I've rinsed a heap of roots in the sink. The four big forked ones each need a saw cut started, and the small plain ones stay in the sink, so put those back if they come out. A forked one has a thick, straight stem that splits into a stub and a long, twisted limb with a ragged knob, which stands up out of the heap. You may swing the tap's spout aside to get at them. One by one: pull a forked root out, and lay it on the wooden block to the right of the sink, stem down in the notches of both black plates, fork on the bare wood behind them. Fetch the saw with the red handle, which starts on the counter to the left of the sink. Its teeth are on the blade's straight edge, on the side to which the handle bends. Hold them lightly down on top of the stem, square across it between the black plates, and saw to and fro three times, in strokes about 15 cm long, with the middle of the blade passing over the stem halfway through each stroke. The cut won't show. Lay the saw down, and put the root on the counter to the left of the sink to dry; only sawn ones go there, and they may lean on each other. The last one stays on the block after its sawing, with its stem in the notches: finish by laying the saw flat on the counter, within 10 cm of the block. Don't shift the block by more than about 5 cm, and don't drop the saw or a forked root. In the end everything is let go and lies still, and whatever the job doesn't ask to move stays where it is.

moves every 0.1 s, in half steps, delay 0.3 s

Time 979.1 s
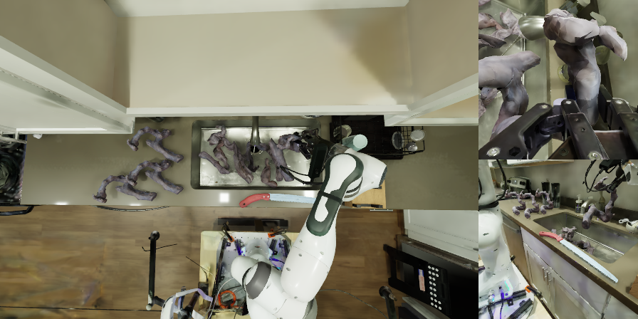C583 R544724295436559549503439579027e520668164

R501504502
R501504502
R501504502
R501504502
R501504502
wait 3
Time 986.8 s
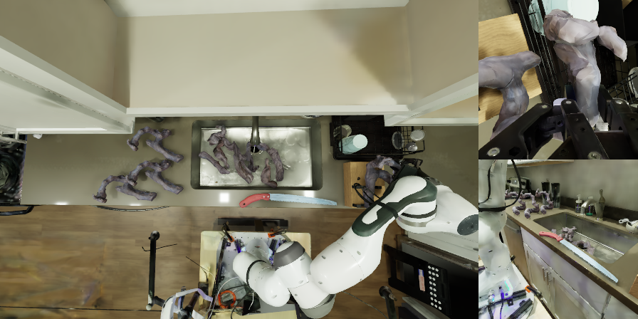C583 R647727266504585553524448582027e539676173

R484510503508494501490
R484506503508494501490
R484506503508494501490
R484506503507494499490
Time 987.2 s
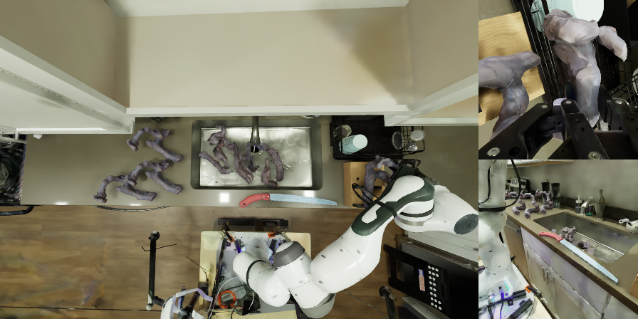C583 R647729266504585552523448582027e539676173

R483506501507494499490
R484506500507496499490
R486508501
R488508502
R490508503
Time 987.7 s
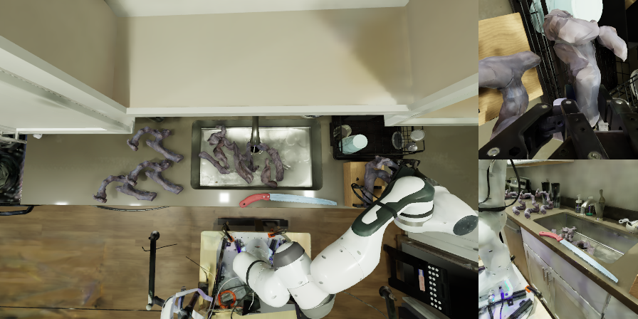C583 R647729266504584554522446582027e538676173

R493510504
R495510504
R495510504
R496510501
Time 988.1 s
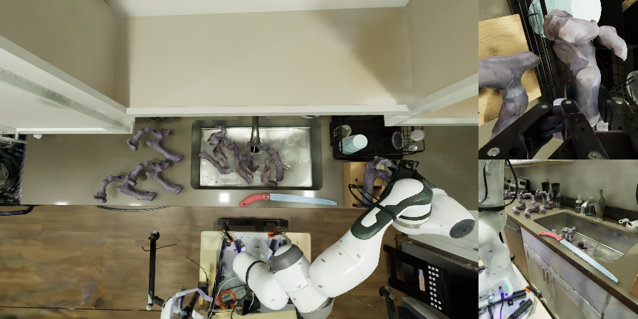C583 R646728266505583556520444581027e537675171

R496508501498500504540
R496508501498500504540
R496508501498500504540
R502504496497500503536
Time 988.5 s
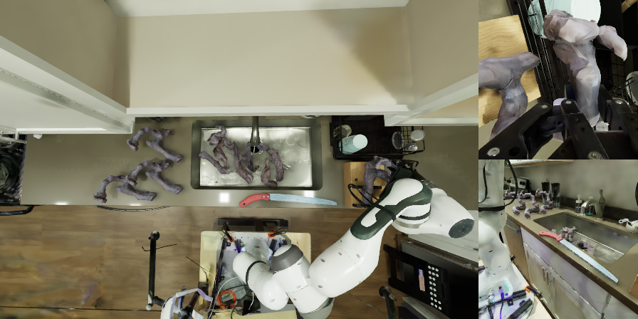C583 R646728266505583556520444580027e537675171

R511496491497502500527
R512494490497502500518
R512494493497502500509
R509494495
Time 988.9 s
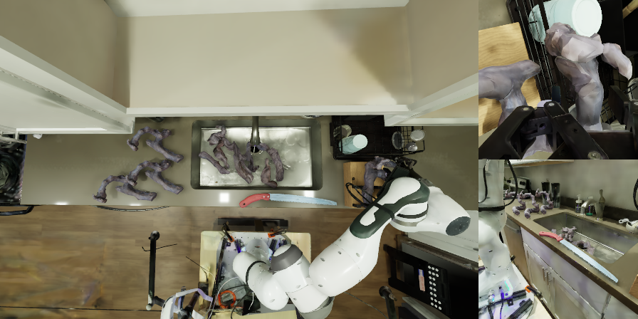C583 R644730267503583556521444580057e537675171

R507494499
R506496501
R506500501
R506504501
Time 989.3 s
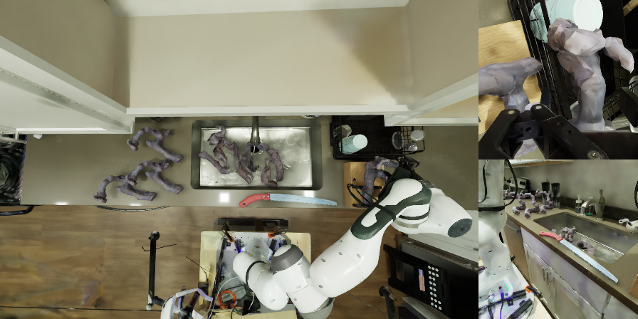C583 R644730266503583556521444580071e537675171

R506506501
R504506502
R500480484499500498490
R497452468500500500490
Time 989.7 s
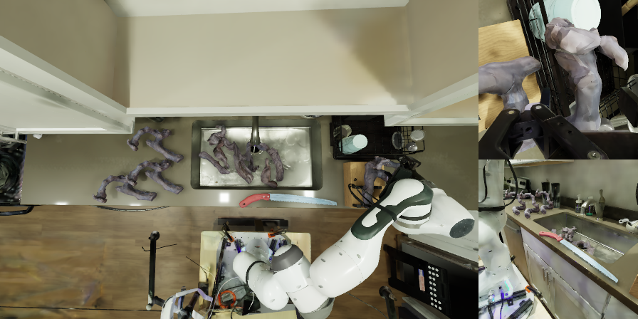C583 R645729266503583556522445580071e537675171

R479422442498498501492
R460402422
R459422438
R464450459
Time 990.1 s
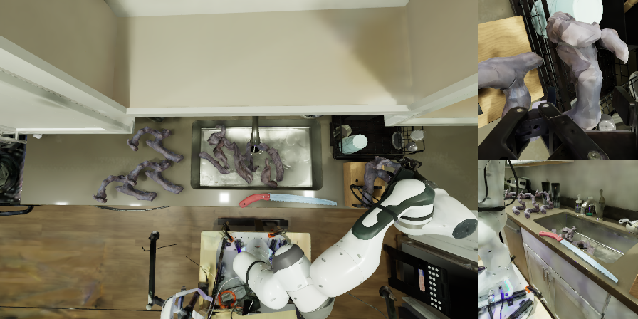C583 R646727264503584555522446581061e537675171

R474482480
R480506491
R483512495
R483510495
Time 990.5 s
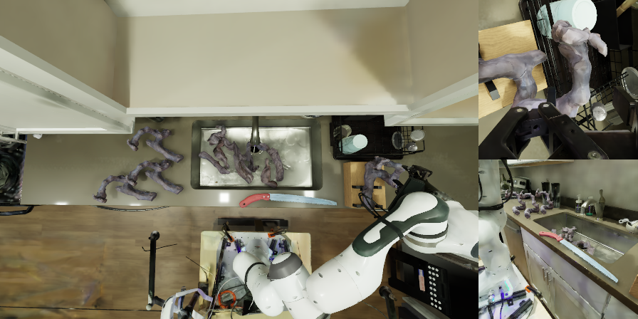C583 R643715256503584554521447582061e534672166

R485504497
R489498499
R492494499
R498494501
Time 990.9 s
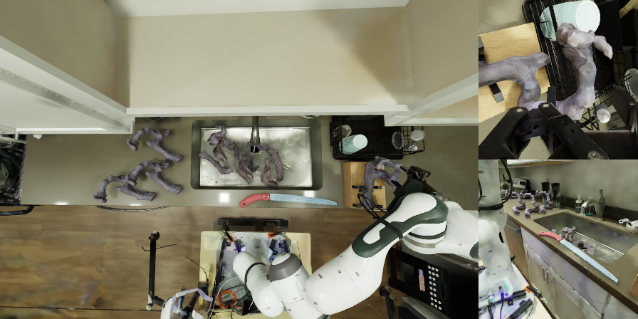C583 R642717256502584554522447582061e534672165

hold
R504500502
R504502502
R504502502
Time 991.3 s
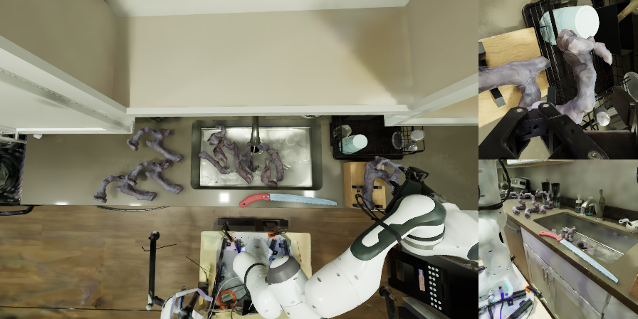C583 R640716255502584555522446581061e533671164

R503502500
hold
hold
hold
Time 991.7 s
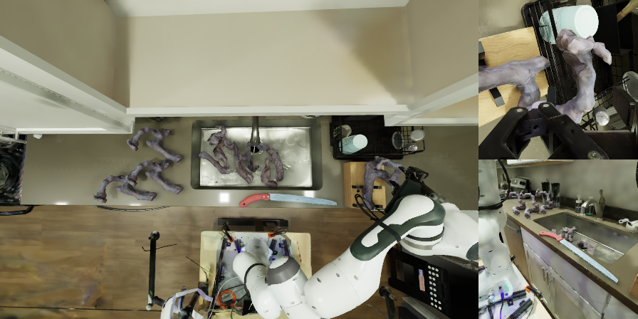C583 R640716255502584555522446581061e532671163

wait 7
R494502502500500503500e503502503
R469504510502496509500e495496494
R426508520504492515500e482490481
R372512530507486525500e465482464
R312510535509480534500e442472444
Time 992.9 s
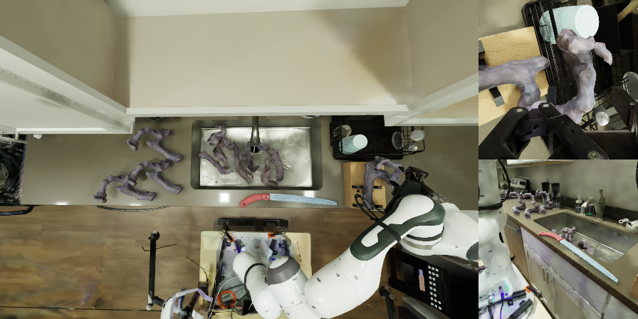C583 R640716256502584555521446582061e532670163

R257506531510476538500e419466427
R212508521507474541500e396464414
R276502505504482530500e413472429
R258514488498482530500e398478426
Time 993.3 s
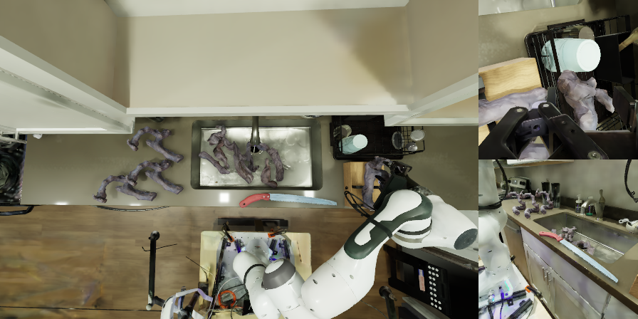C583 R625720262490583555518447583061e529669161

R231536472490480529500e381484427
R288534472491486523500e403490442
R266556457484484518500e382496441
R252584434476484517500e362506442
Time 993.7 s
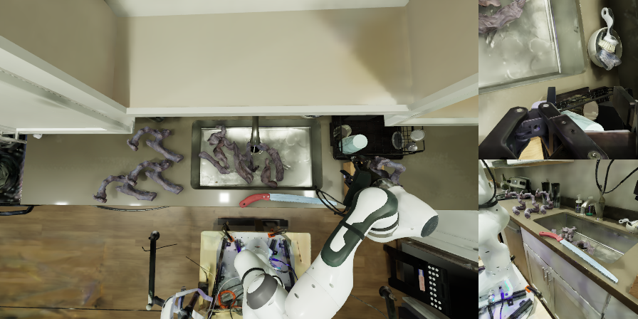C583 R589722266471580553514449585061e517665153

R310570438480492514500e388508455
R308600420472494510500e369516457
R317626396465498505500e357528462
R320660371456500503500e343540469
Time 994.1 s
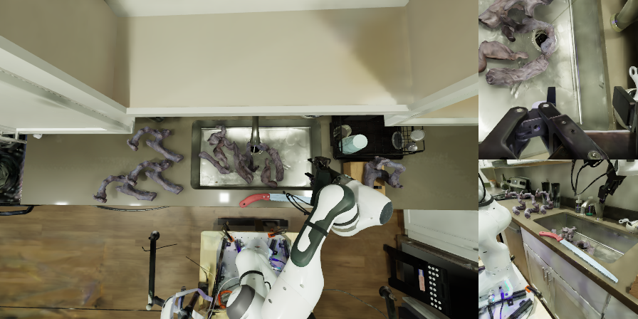C583 R555732263458581541506457590061e503665146

R374622396466504499500e374536476
R402624386466510497500e374544482
R428620383465514495500e377550489
R440624379462516495500e384554497
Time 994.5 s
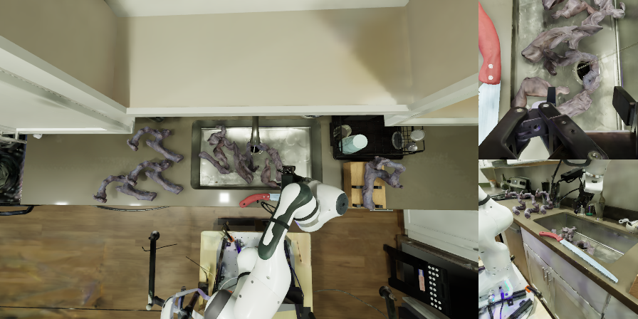C583 R527751251454586523499474597061e487667142

R454610390467516494500e395552501
R473574419476514496500e418544500
R485536453487514497500e442532498
R492508478494512499500
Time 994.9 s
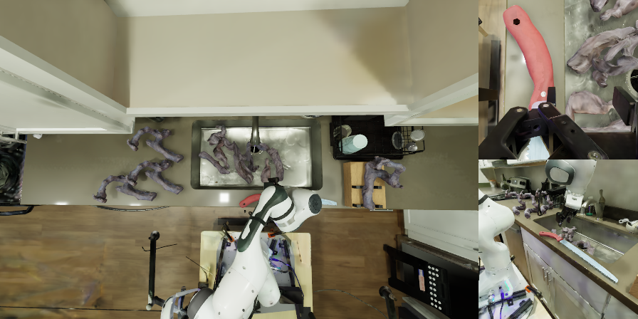C583 R516770234457590507500492600061e474672140

R492496494497510503500
R492494499498510504500
R490494500498510504500
R490494500498510504500
